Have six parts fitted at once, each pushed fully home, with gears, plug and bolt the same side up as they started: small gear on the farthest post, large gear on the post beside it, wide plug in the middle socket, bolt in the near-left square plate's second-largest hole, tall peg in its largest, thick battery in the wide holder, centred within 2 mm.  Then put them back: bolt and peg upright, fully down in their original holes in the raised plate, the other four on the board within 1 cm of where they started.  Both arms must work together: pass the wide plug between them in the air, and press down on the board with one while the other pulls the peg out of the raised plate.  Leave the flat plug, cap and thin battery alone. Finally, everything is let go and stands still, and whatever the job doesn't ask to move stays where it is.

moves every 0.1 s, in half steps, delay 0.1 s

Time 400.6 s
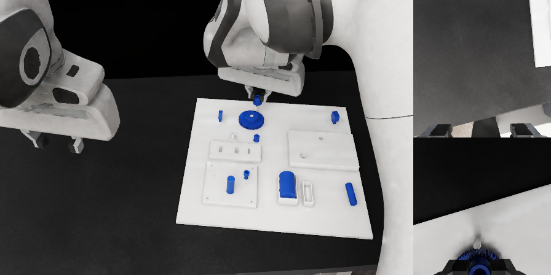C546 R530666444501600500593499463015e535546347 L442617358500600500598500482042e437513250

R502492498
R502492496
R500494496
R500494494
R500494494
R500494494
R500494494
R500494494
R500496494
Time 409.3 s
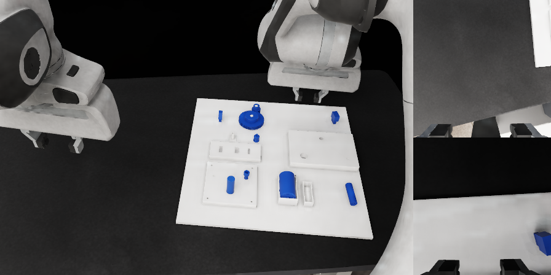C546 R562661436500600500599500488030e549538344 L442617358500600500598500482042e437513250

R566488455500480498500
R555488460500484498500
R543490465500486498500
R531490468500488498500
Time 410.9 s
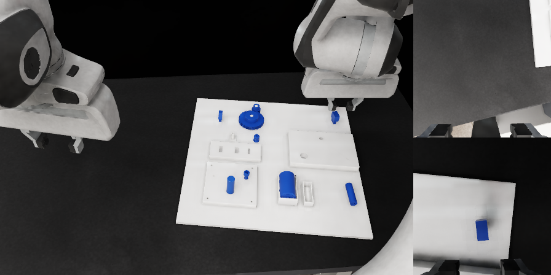C546 R577662430499600500600501501030e557535343 L442617358500600500598500482042e437513250

R502510494
R502510494
R502506496
hold
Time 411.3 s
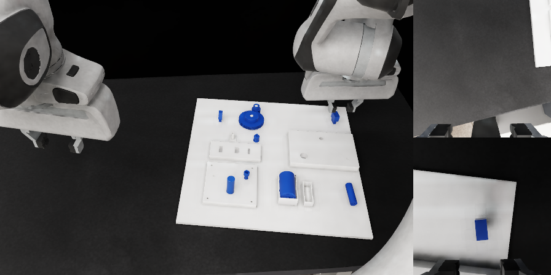C546 R578663430500600500600500503030e557536343 L442617358500600500598500482042e437513250

hold
hold
hold
R497514510500496500500
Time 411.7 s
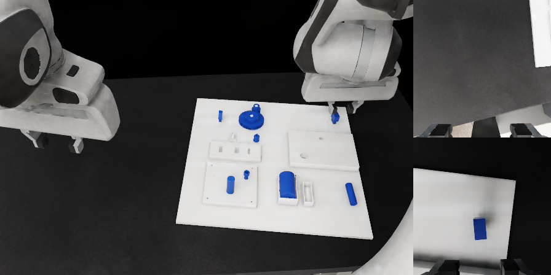C546 R578663430501600500600499503030e557536344 L442617358500600500598500482042e437513250

R499526518500492500500
R500530520500490500500
R502534526500488500500
R506534531500488500500
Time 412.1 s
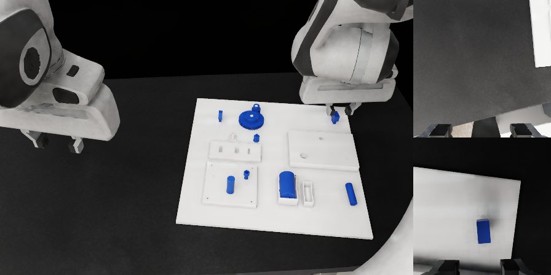C546 R577666430501600500600499505030e558538345 L442617358500600500598500482042e437513250

R506530531500488502500
R506526529500488502500
R506524525500490502500
R504522522500492500500
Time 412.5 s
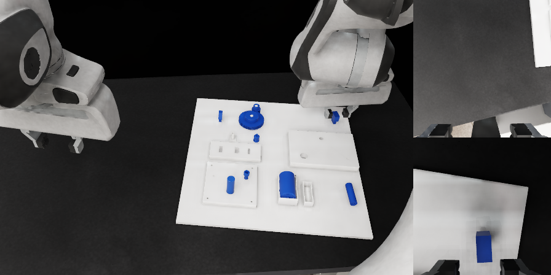C546 R577670433501600500600499507030e558541348 L442617358500600500598500482042e437513250

R504522520500492500500
R503522518500492500500
R503516516500494502500
R503510514500494502500
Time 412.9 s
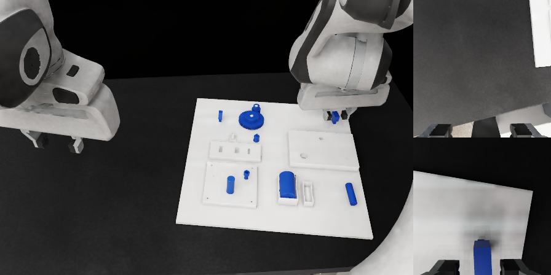C546 R577673434501600500600499508030e558543349 L442617358500600500598500482042e437513250

R503506514502494502500
R503502512502494502500
R503502512502494502500
R503502510500494502500
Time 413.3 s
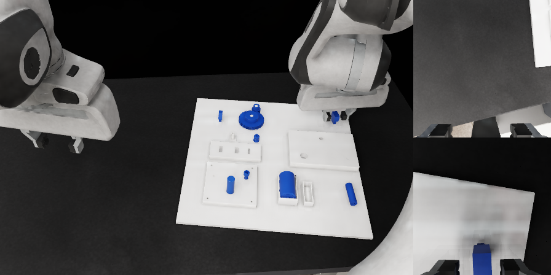C546 R578673434501600500600499508030e559544350 L442617358500600500598500482042e437513250

R503502510
R502504506
R498504504
R496502500
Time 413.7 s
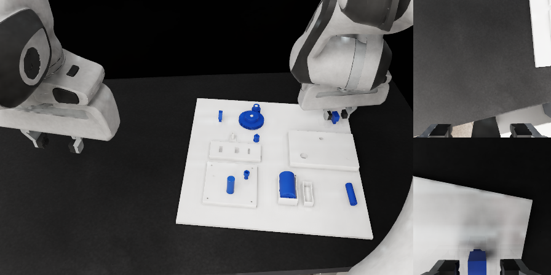C546 R578674435501600500599499511030e559544351 L442617358500600500598500482042e437513250

hold
R498498498
R498496498
hold
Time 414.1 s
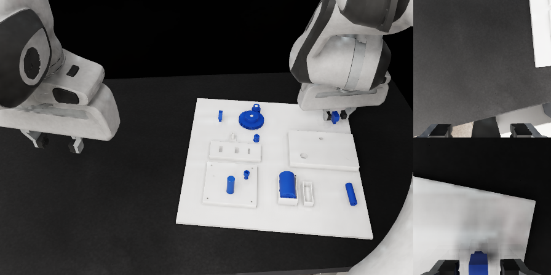C546 R578674435500600500599500511030e559545351 L442617358500600500598500482042e437513250

hold
hold
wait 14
R500500498500500498470
R500500498500500498470
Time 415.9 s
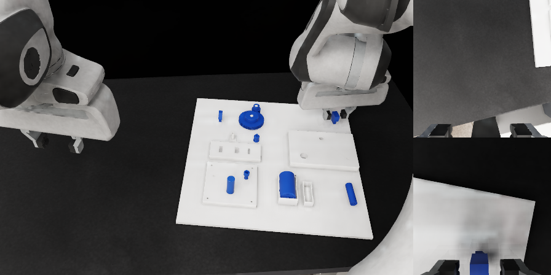C546 R578673436500600500599500510013e559545351 L442617358500600500598500482042e437513250

R500500498500500498487
R502500496500500498489
R502502496500500500489
R502500498500500500489
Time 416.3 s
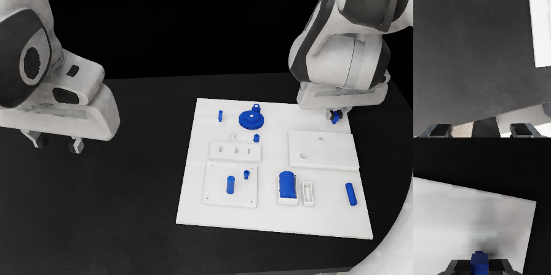C546 R578673435500600500599500511011e558544350 L442617358500600500598500482042e437513250

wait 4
R500484498
R500468496
R500444494
R498426494
R473426482498502500490
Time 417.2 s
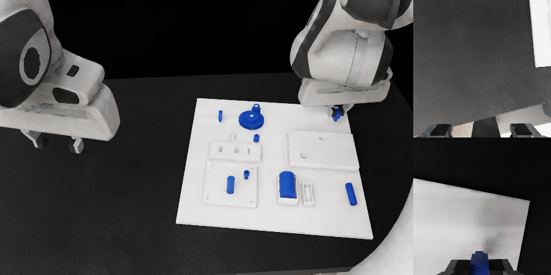C546 R578667435499600501599501510012e558540347 L442617358500600500598500482042e437513250

R448434470494504498490
R446458468494504498490
R433478463492506495490
R429494458492508495490
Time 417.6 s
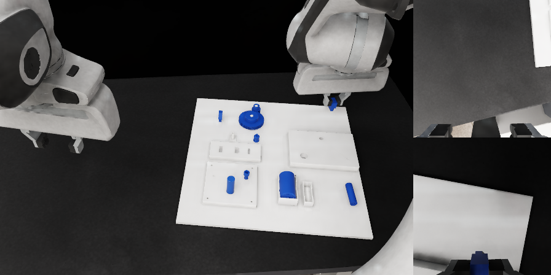C546 R569660431498600499600502509012e555535342 L442617358500600500598500482042e437513250

R425502456490510495490
R446502468492508493490
R444498470492508493490
R440496467492510493490
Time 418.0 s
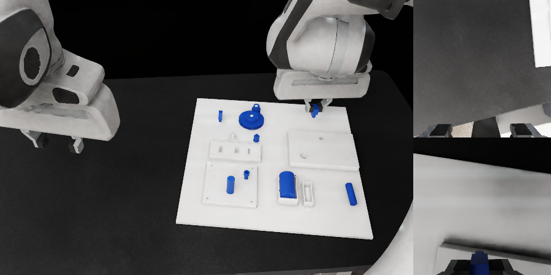C546 R559661426498600496600502506012e551533340 L442617358500600500598500482042e437513250

R431494463492510495490
R448494472494508496490
R444494470494508496490
R438494467492510495490
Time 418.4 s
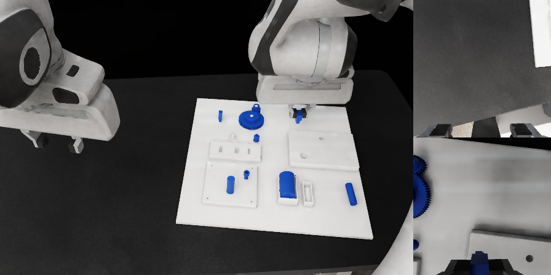C546 R548661421498600492600502502012e547531337 L442617358500600500598500482042e437513250

R427496462492510495490
R442496473494508496490
R438496471494508496490
R434494469494510496490
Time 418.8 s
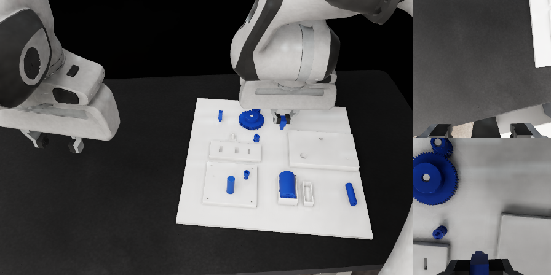C546 R539661416498599489600502499012e545530335 L442617358500600500598500482042e437513250

R425494464492510495490
R415496461492510495490
R411498461492510495490
R420500466494510496490
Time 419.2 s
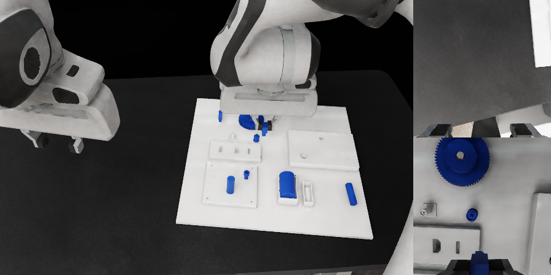C546 R526661410498599485600501494012e541529333 L442617358500600500598500482042e437513250

R436512475494510498490
R449524486494508498490
R468536500496508498490
R481546511498506498490
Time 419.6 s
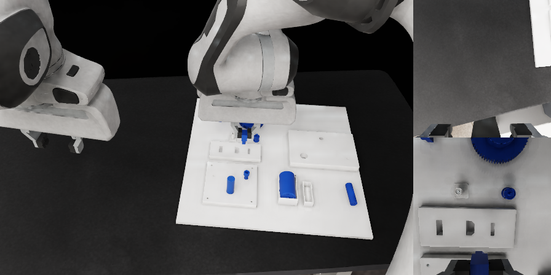C546 R518662406498599483600500493012e539529333 L442617358500600500598500482042e437513250

R488552519498506498490
R488552525500506498490
R486548529500506500490
R484542529502506500490
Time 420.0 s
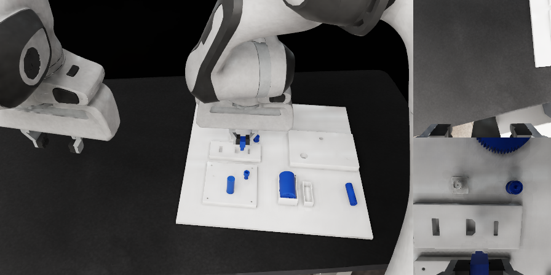C546 R519666406499598482600499493012e538531334 L442617358500600500598500482042e437513250

R484538529
R486530527
R486524525
R488522525
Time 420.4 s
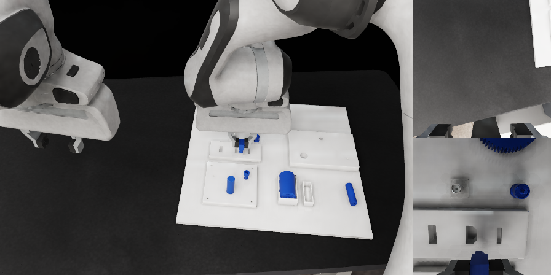C546 R518668406500598483600499493012e537533336 L442617358500600500598500482042e437513250

R488520525
R488522523
R488524519
R493522513
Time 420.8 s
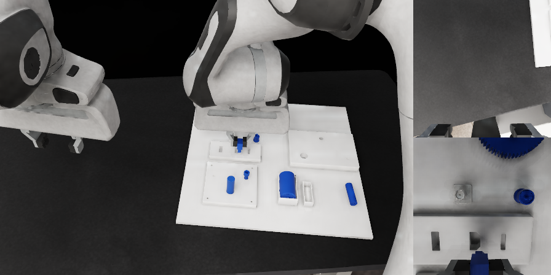C546 R517670408499599483600499491012e536534337 L442617358500600500598500482042e437513250

R497518510
R497514508
R497512508
R497512508
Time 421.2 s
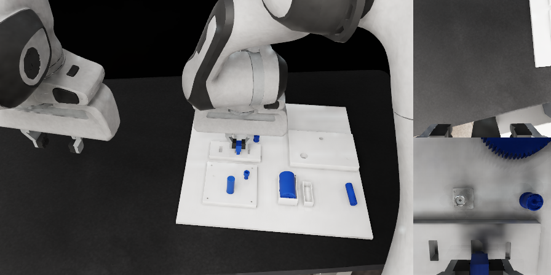C546 R517671409499599483600499491012e536535338 L442617358500600500598500482042e437513250

R497512508
R497512508
R498512506
R498512506
R500512506
R500512506
R500512504
R500512504
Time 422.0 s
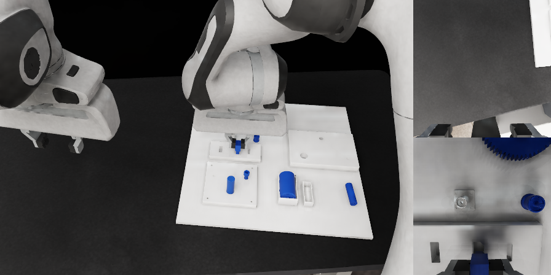C546 R517672409499599483600500491012e536536339 L442617358500600500598500482042e437513250

R500512504
R502510502
R502510500
R502510498
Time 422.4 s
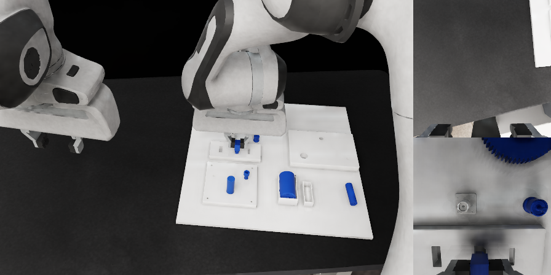C546 R516672410498599484600500490012e536536339 L442617358500600500598500482042e437513250

R502510500
R504510504
R504510506
R504510506
R506510506
R506510506
R503506508
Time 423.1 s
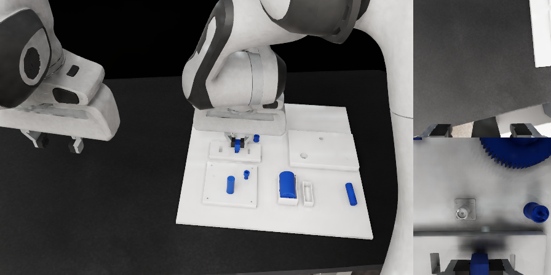C546 R517673411498599483600500490012e536537340 L442617358500600500598500482042e437513250

R503500510
R505500514502500498490
R505500516
R505500516504500498490
R505500516506500498490
R503502514512500497490
R503502512518500497490
R501504510522500496490
R501504508526500496490
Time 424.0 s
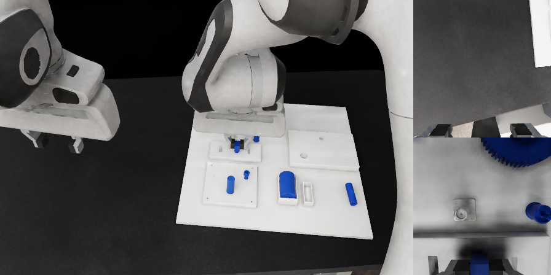C546 R516674410498599488599500489012e535537340 L442617358500600500598500482042e437513250

R502504506522500496490
R502504504520498496490
R500506502516498495490
R500506500514498495490
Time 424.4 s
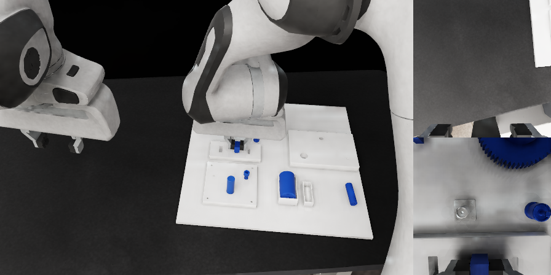C546 R516674410498600495599501489011e535536339 L442617358500600500598500482042e437513250

R500508498512498495490
R500510496512498495490
R500510496510498495490
R500508496508498495490
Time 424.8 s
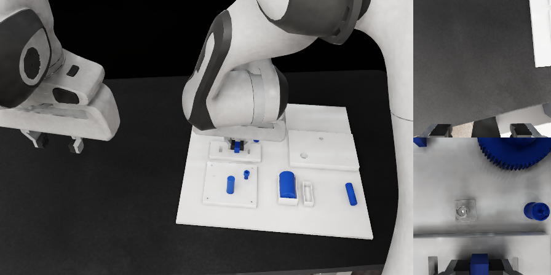C546 R516674410498600499599502489011e535536338 L442617358500600500598500482042e437513250

R500508496504498494490
R500508496504498494490
R500508496502498494490
R500508496502496494490
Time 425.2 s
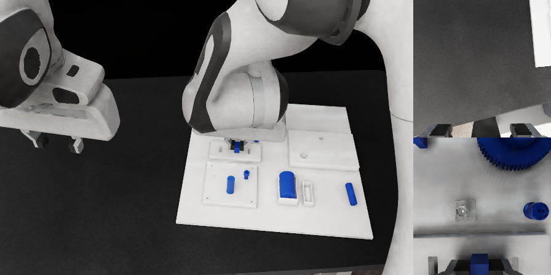C546 R516674410499600500599501488012e534536338 L442617358500600500598500482042e437513250

R500508496502496494490
R500508496502496494490
R500502498502496494490
R500496500502496494490
R500496500502496494515
R500496500502496494515
R500496500502496496515
R502494500502498496500
R502494500
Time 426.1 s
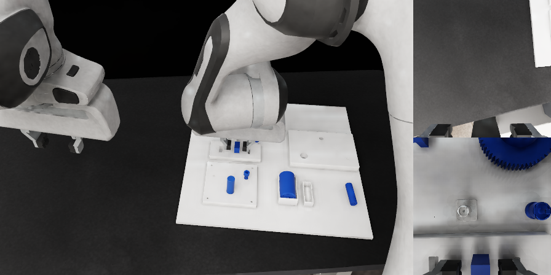C546 R516674410499600501599501489027e534536338 L442617358500600500598500482042e437513250

R504494500
R502494498
R502478496
R503462492
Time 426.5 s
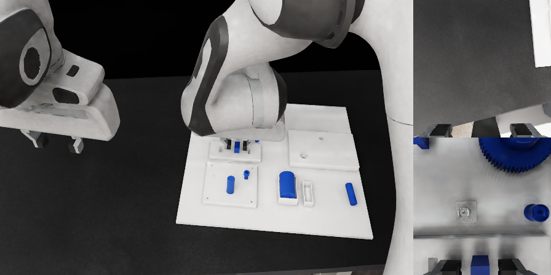C546 R516674411501600501599499489027e533536337 L442617358500600500598500482042e437513250

R503436492
R503412490
R513412511498506502500
R524420532496512502500
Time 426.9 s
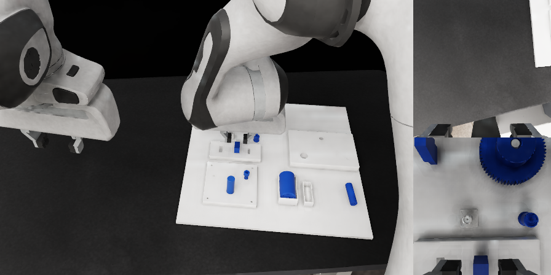C546 R517666414501600503599499488027e534533335 L442617358500600500598500482042e437513250

R527440534496512502500
R532464553496516502500
R533482567496518502500
R536494579494520502500
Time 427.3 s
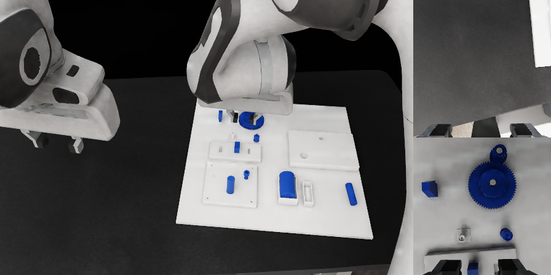C546 R521659420501600503598499482027e536531334 L442617358500600500598500482042e437513250

R527504564494516502500
R527512570494516502500
R524514576496518504500
R527514586496520504500
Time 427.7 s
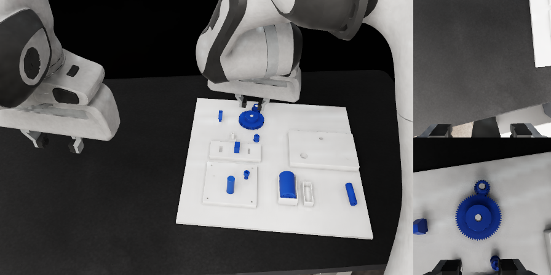C546 R526659430503600502596498473027e537535338 L442617358500600500598500482042e437513250

R527520586496520506500
R526528582496518506500
R513546561496514506508
R503554540495510508508
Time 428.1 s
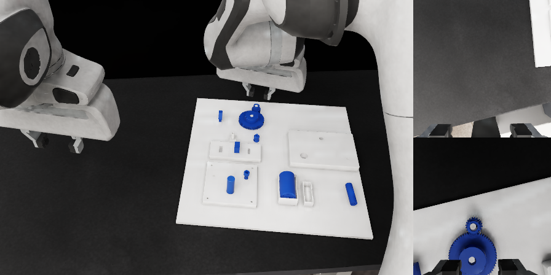C546 R531661441504600502594497466028e537541344 L442617358500600500598500482042e437513250

R494550524495506508506
R489544513495504508500
R487534511495504510500
R487522509497504510500
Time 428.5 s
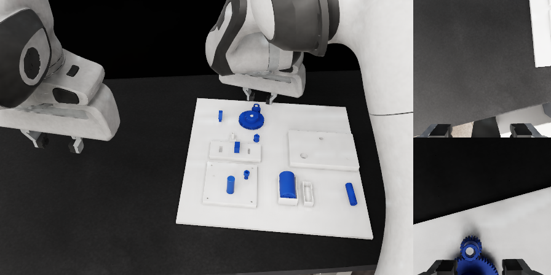C546 R532668444505600501594496465033e537547348 L442617358500600500598500482042e437513250

R489518509497504510500
R489518509499504510500
R489514507499504510500
R489516507499504512500
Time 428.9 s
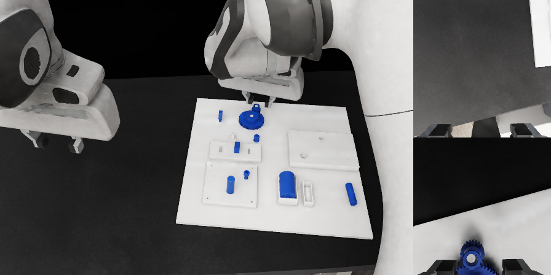C546 R532671444505600501594495465033e536549350 L442617358500600500598500482042e437513250

R489518507499504512500
R491518507499504512500
R491520509499504510500
R491516509499504510500
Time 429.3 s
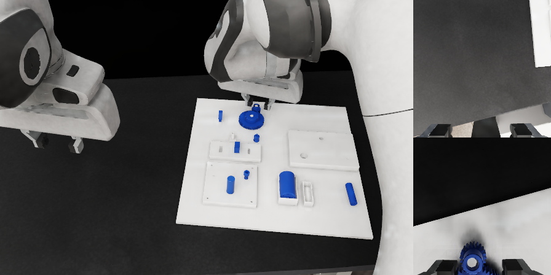C546 R532672444505600500593495465033e536550350 L442617358500600500598500482042e437513250

R491510509499504510500
R491506507499504510500
R491504507499504510500
R492502505499504510500
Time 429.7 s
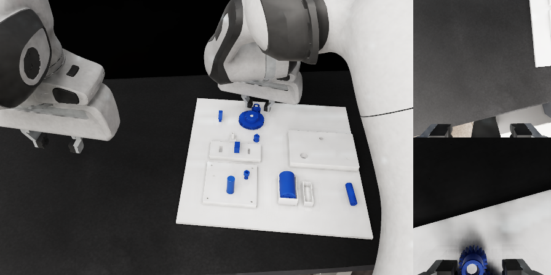C546 R532673444505600500593495465033e536551351 L442617358500600500598500482042e437513250

R492504505499504510500
R494504506499502510500
R496504504500500506500
hold
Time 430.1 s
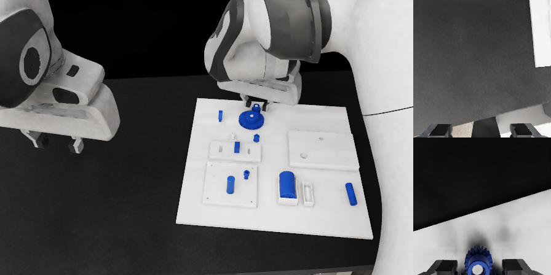C546 R531674445501600500592499462033e537551351 L442617358500600500598500482042e437513250

hold
hold
hold
hold
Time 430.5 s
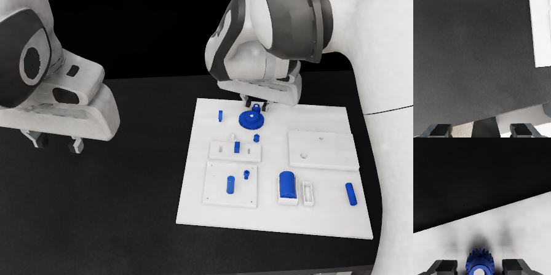C546 R530674445501600500593499463033e537552352 L442617358500600500598500482042e437513250

R500498498500498500467
R500498498500500500467
R500498498500500500482
R500498498500500500486
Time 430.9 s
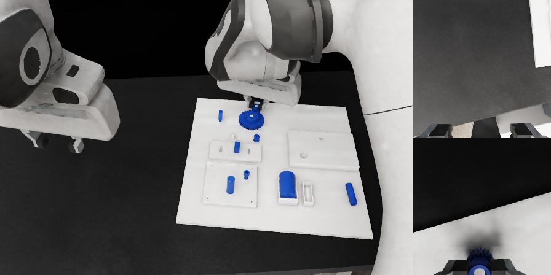C546 R530674445501600500593500463015e537552352 L442617358500600500598500482042e437513250

R502498498500500500486
R502498498500500500486
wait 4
R502480496
R502464494
R503436492
R505414488
R532414476
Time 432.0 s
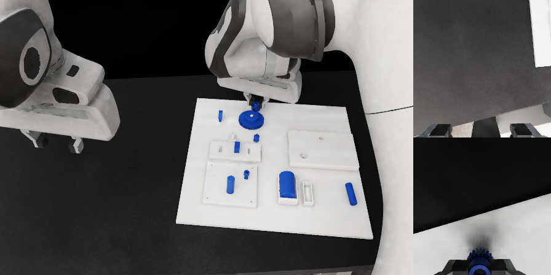C546 R530670446500600500593500463015e538549350 L442617358500600500598500482042e437513250

R557424462
R568446451
R581470442
R585484438
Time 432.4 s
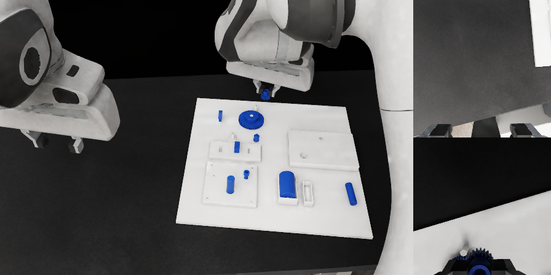C546 R538661443499600501593501463015e541543347 L442617358500600500598500482042e437513250

R591490439
R566492451
R557500458
R549510462
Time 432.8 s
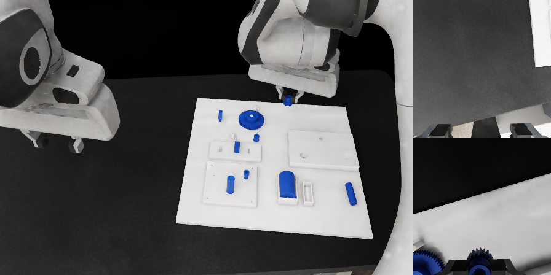C546 R550662437500600500593500463015e545539345 L442617358500600500598500482042e437513250

R532526472
R520536479
R507530488
R498530496
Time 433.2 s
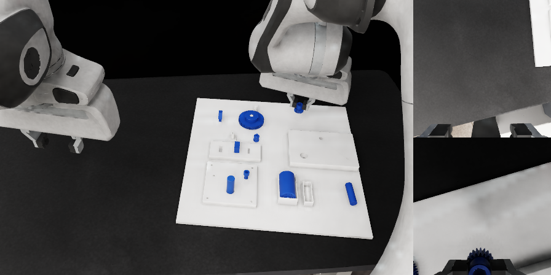C546 R555665434501600500593499463015e547539345 L442617358500600500598500482042e437513250

R496530500
R498530502
R500530504
R500528504
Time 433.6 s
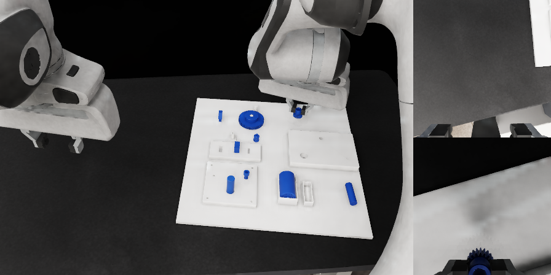C546 R554668434501600500593499463015e547540346 L442617358500600500598500482042e437513250

R500528506
R499526508
R499524510
R499522512
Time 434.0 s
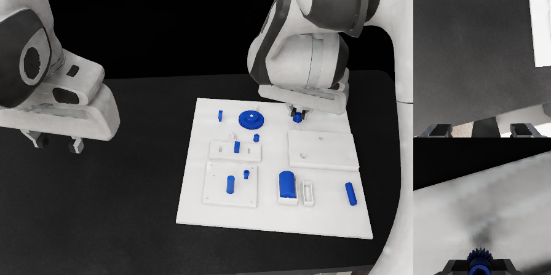C546 R554671433501600500593499463015e547542347 L442617358500600500598500482042e437513250

R499522512
R499522510
R499522510
R499518510
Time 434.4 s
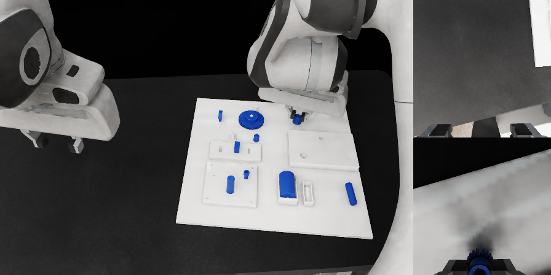C546 R555673434501600500593499463015e547543348 L442617358500600500598500482042e437513250

R497514510
R497510510
R497508510
R497508510
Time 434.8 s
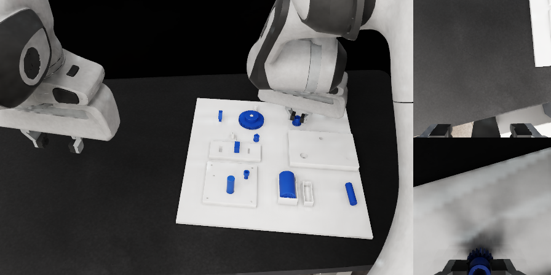C546 R554674434501600500593499463015e547544349 L442617358500600500598500482042e437513250

R499508508
R499508508
R500508506
R500506504
R500506502
